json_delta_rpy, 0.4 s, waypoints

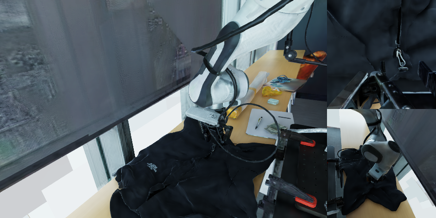R 575 -30 54, -2 0 -100, 99 -16 -2, 53. Camera 328 571 511, 58 -70 -41, -79 -61 -9

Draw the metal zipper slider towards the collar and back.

{"arm": {"position": {"x": 3.7, "y": -4.6, "z": -9.0}, "rotation": {"roll": -0.6, "pitch": -0.9, "yaw": 1.0}, "grip": 0.39}}
